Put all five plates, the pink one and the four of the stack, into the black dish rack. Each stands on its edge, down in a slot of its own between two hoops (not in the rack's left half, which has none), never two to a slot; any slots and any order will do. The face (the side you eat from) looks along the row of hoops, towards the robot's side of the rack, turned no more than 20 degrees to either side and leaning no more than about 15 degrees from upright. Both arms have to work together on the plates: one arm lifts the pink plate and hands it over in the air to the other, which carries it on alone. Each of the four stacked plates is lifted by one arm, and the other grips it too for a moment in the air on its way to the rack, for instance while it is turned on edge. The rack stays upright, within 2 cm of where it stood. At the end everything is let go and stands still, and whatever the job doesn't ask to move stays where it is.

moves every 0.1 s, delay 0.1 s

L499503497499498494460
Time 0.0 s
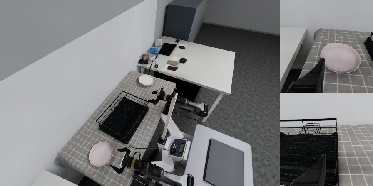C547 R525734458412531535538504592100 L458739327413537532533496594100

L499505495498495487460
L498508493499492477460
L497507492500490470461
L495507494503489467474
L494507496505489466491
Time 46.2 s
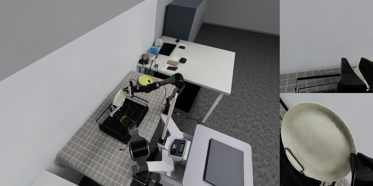C547 R464715458408531524494428569002 L447706408431509572570481569026

hold
R499511499503501499498
R497522498505501497498
R496533497507501496498
R496537497508501495498
R497531497508500496498
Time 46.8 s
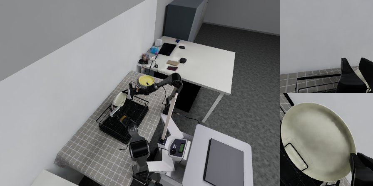C547 R463723457409532527492424565002 L447705408431509572570481569026

R498525498507500497498
R499516499505500498498
R499510499504500499498
R500504500
R500502500
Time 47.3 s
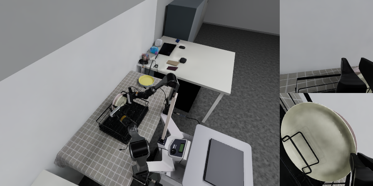C547 R463731457410534529489420559002 L447705408431509572570481569026

hold
hold
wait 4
R501501500500500500516
R501501500500500499516
R500502500500500499511
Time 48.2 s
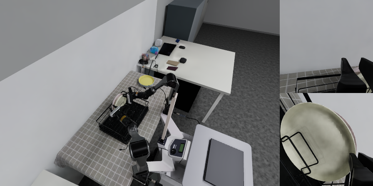C547 R462731457410532530490419558011 L447705408431509572570481569026

R501503499
R501502499
R500503499
R500502499
R509502502493500503500
R517502505487500507500
R519501504485499509500
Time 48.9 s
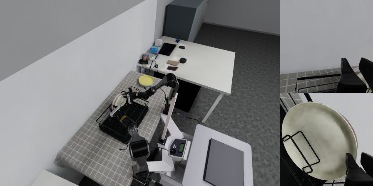C547 R464733457410534529490421561017 L447705408431509572570481569026

R516495502486499510500
R508491500492499508500
R504490500496499506500
R501490501499500504500
R500491501500500503500
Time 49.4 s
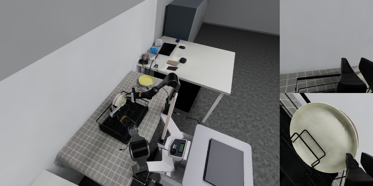C547 R469734457408532524494431572017 L447705408431509572570481569026

R500492501501500503500
R500493502
R500493502
R500495501
R500498500
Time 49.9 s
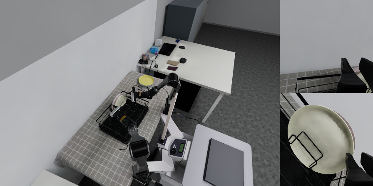C547 R469732458408530524496430571017 L447705408431509572570481569026

hold
hold
hold
hold
R503497514496505499500
R505494528492510499500
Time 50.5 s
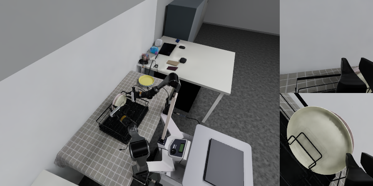C547 R469732458408529524497430571017 L447705408431509572570481569026

R511490548485517499500
R515486561480523500500
R519491570475526499500
R521500571472528497500
R524510569470528496500
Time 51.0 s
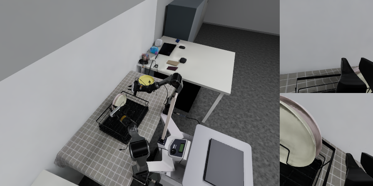C547 R474728481417538542518447583017 L447705408431509572570481569026

R526516566469527496500
R529523562468527497500
R532528559468527497500
R536529555468526497500
R538529551468526498500
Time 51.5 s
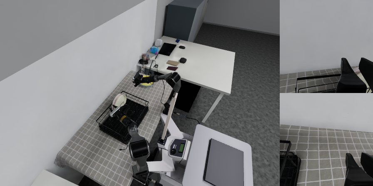C547 R486733510439560552552480583017 L447705408431509572570481569026

R541527546467527501500
R544526542468527502500
R547524537468527503500
R548522533468527505500
R550520528468527506500
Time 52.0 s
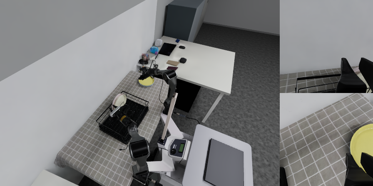C547 R505742531458580543581512557017 L447705408431509572570481569026

R552518525469527508500
R554515520469527509500
R554513516470527510500
R555514511470527510500
R556515508470526510500
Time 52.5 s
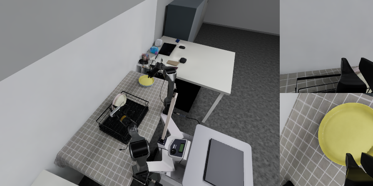C547 R529748544464590525593534510017 L447705408431509572570481569026

R542522503476520506500
R527527499482513501500
R510527497488506498500
R501525496492501496500
R498518497496499496500
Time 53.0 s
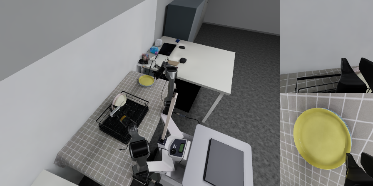C547 R545757547466593511590536476017 L447705408431509572570481569026

R496512497497498497500
R496507498498498498500
R497506497
R497505498
R497504498
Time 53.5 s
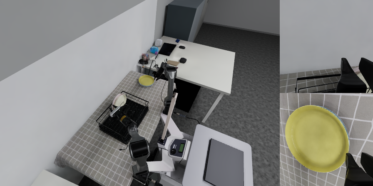C547 R545760546470595509592532475017 L447705408431509572570481569026

R497504498
R497504498
R497503498
R498502499
hold
hold
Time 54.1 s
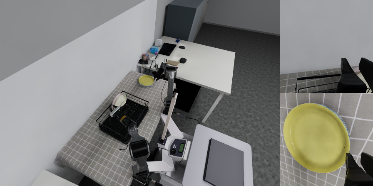C547 R545761546470595508592531475017 L447705408431509572570481569026

hold
hold
hold
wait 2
R495510501
R491519501501500501500
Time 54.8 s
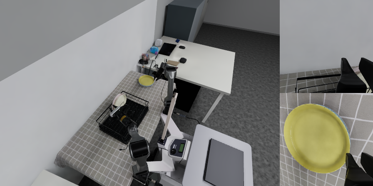C547 R545761546470595508592531476017 L447705408431509572570481569026

R492519501
R494515501
R496509501
R497506501
R498505500
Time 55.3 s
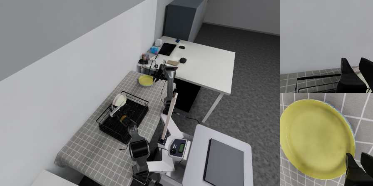C547 R542766546470595508592531478017 L447705408431509572570481569026

R499504500
R499504499
R499503499
R499503499
R499503499
R499502500
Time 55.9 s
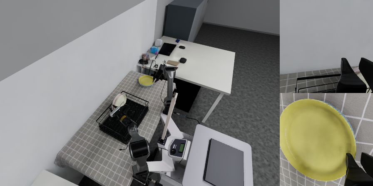C547 R542767546470595508592532477017 L447705408431509572570481569026

hold
hold
hold
hold
R500500499499500500482
R500500500499500500482
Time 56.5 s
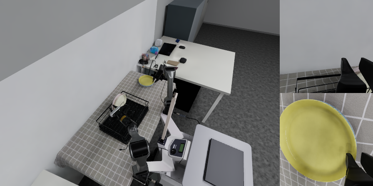C547 R542768546469595508592532477011 L447705408431509572570481569026

R500500500500500500495
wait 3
R500491500500500502497
R499482501501500505497
R499465501502500509497
R498449502504500513497
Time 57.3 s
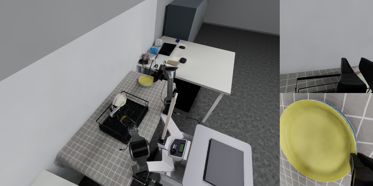C547 R542767546467594508591534476003 L447705408431509572570481569026

R498442503506499514498
R499442504507499513498
R499459503506499508498
R499474502504499505498
R499484502503499502498
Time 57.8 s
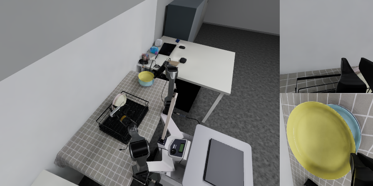C547 R541752546454588510585547477002 L447705408431509572570481569026

R500486502503500502498
R501487503503500501498
R501487503503500501498
R501488503503500501498
R500492502
